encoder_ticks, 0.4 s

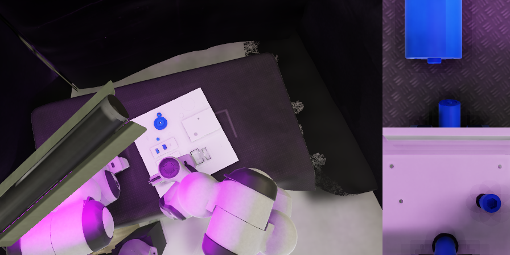R joints 52 13 -8 -161 13 173 69, 277 -15 47, 0 0 -100, 13 -99 0, 15. L joints -5 20 2 -158 -15 178 50, 365 258 15, -1 0 -100, 13 -99 0, 24. Camera 194 -61 1257, 20 -7 -98, -32 -95 0
2640,2194,1955,221,2198,4014,2828,15,1991,2276,2072,249,1872,4071,2622,24

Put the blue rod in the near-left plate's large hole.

2632,2203,1964,223,2205,4021,2823,0,1991,2276,2072,249,1872,4071,2622,25
